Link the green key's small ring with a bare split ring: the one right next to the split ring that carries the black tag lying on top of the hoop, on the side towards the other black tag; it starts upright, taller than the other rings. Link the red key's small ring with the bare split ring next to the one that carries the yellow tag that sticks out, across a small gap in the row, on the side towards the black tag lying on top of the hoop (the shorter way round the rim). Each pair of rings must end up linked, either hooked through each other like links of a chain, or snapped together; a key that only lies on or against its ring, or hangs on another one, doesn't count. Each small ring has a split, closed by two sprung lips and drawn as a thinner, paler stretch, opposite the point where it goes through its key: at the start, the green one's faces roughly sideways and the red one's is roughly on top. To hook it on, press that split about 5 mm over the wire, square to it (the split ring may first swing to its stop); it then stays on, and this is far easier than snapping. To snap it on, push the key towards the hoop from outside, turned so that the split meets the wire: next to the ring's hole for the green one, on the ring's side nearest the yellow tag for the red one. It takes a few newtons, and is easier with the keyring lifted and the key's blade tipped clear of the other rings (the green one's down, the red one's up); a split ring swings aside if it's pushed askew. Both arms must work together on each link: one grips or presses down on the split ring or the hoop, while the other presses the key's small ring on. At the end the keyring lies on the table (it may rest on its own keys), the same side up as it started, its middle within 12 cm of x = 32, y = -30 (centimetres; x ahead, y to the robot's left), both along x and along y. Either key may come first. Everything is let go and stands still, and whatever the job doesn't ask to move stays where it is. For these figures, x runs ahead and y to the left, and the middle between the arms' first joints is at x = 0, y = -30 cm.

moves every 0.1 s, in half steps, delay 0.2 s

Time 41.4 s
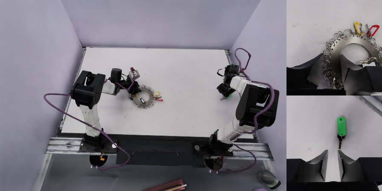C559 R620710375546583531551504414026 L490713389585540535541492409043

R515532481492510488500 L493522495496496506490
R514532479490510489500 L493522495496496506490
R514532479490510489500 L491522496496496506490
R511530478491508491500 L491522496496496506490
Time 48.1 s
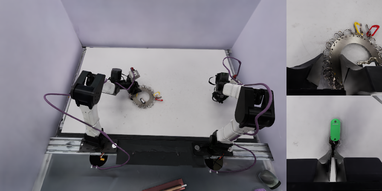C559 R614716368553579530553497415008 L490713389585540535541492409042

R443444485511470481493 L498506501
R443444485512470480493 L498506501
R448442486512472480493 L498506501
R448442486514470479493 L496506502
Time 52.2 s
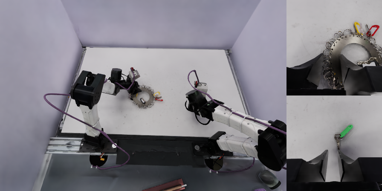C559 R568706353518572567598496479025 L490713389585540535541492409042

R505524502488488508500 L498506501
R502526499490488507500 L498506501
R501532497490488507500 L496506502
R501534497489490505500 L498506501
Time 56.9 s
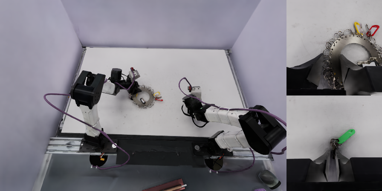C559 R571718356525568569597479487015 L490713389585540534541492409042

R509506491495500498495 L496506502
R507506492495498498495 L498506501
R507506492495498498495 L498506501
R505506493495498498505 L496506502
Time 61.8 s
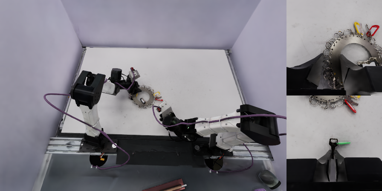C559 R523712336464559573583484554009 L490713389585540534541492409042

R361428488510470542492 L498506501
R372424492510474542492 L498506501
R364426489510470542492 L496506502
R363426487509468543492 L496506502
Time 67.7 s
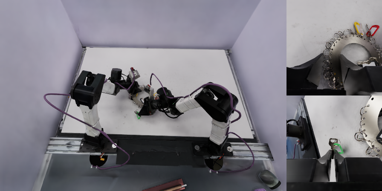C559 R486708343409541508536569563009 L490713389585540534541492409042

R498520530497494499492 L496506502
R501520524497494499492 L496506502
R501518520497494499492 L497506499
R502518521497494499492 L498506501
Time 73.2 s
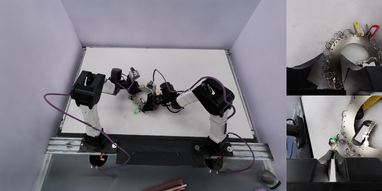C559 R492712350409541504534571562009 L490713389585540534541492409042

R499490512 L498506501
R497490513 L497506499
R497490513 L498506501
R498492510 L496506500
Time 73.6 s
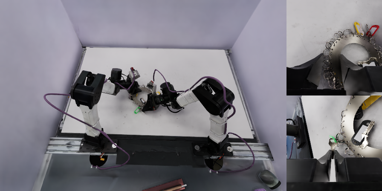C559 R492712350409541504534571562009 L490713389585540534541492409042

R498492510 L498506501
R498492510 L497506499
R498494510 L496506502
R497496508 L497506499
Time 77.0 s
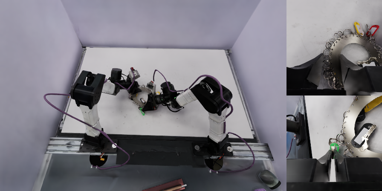C559 R492713350407537500528570566009 L490713389585540535541492409042

R502502499503494505492 L497506499
L497506499
L497506499
L497506499
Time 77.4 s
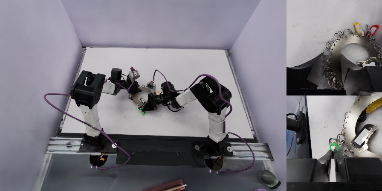C559 R492713350406535497524570568009 L490713389585540535541492409042

L497506499
L497506499
L497506499
L497506499
L499506498
L497506499
L497506499
L497506499
L499506498
R499502498499502498514 L497506499
R501500497499502498510 L497506499
R501500497499502498509 L497506499
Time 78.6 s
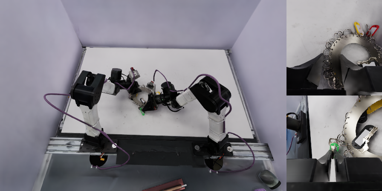C559 R492713350406534497523569568009 L490713389585540535541492409042

R499498494 L497506499
R500498491 L497506499
R499498489 L497506499
R503494489 L497506499
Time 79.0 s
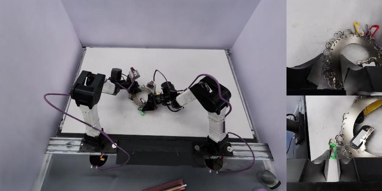C559 R492713351406535499525568569019 L490713389585540535541492409042

R506492490 L497506499
R513484491 L497506499
R521474494 L497506499
R529464494 L497506499
R535456493 L499506498
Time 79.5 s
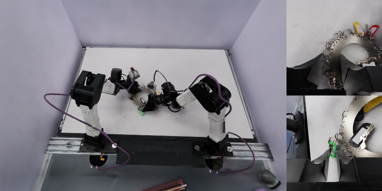C559 R493714351407536499526569568019 L490713389585540535541492409042

R538442487502494504500 L499506498
R541436479500492504500 L497506499
R547428469499492503500 L497506499
R550424465497492504500 L497506499
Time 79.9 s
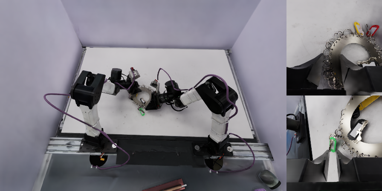C559 R498710352407537501528568567019 L490713389585540535541492409042

R537446467496492502500 L497506499
R524468472496492502500 L497506499
R510492477494492501500 L497506499
R509500478493492499500 L497506499
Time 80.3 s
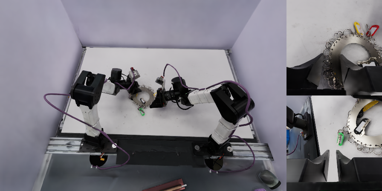C559 R504700350406535502526567569019 L490713389585540535541492409042

R504496482494492501500 L497506499
R503494485496494502500 L497506499
R503492487496494502500 L499506498
R501490493 L497506499
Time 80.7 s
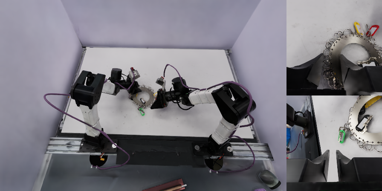C559 R505700348407536500526568568019 L490713389585540535541492409042

R500492496 L497506499
R500492500 L497506499
R499492503 L497506499
R500494504 L497506499
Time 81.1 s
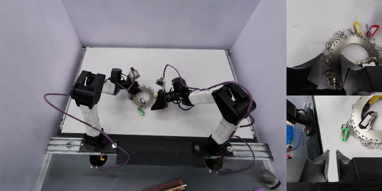C559 R505700347407536497524570567019 L490713389585540535541492409042

R499496503 L497506499
L499506498
L497506499
L497506499
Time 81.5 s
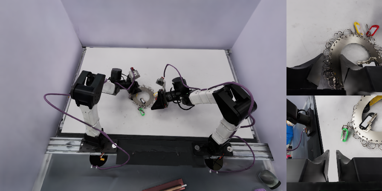C559 R505699347406535497524570568019 L490713389585540535541492409042

L497504499499498503520
L499504498499500503520
L497502499500500500517
L504488503505502497500
L505486502505504497500
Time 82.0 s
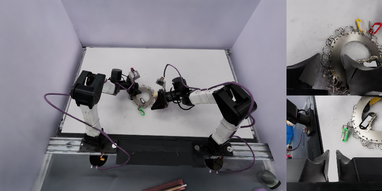C559 R505699347406535497524570568019 L489716389583543535543491410060

L505486502505504497500
L505478502505504497500
L503470501505504497500
L502452499505504497500
L500432500507504496500
L491408500509504495500
L485384506514504493500
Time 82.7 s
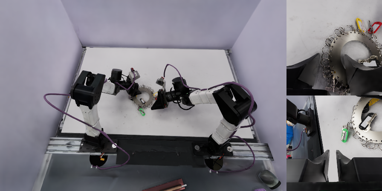C559 R505699347406535497524570568019 L488716388582545534543489411061

L478368509518504491500
L474362507520506490500
L487390502517508489500
L500418500514510488500
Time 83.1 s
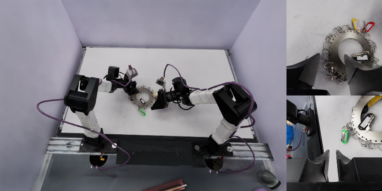C559 R505699347406535497524570568019 L484707386581548535546488412061

L512442501512512489500
L515448503514512488500
L516444510516512487500
L516440514518510486500
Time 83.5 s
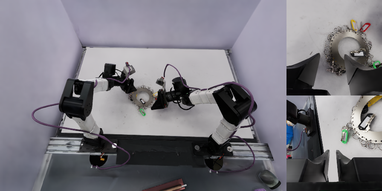C559 R505699347406535497524570568019 L481702385580549535546488412061

L515444512519510488500
L512454510515506490500
L508470507512504494500
L504484507507502496500
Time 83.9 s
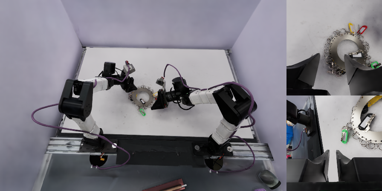C559 R505699347406535497524570568019 L483698386583545534543489410061

L500496504
hold
L499504503
L498506501
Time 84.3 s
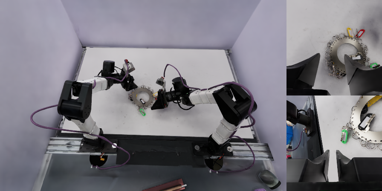C559 R505699347406535497524570568019 L484695387584541535541492409061

L498506501
L498506501
L498506501
L498506501
L498506501
L498506501
L498506501
L498506501
L498506501
L498504501
L498504501
L497504499
L499506498
L499506498
L499506498
L499506498
L501504497
hold
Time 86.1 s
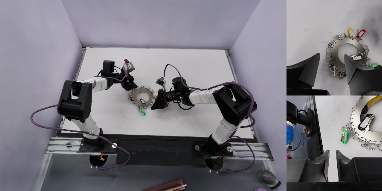C559 R505699347406535497524569568019 L483695387584541535542493409061

hold
hold
hold
hold
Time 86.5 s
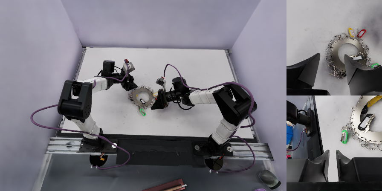C559 R505699347406535497524569568019 L483695387584541535542493409061

done
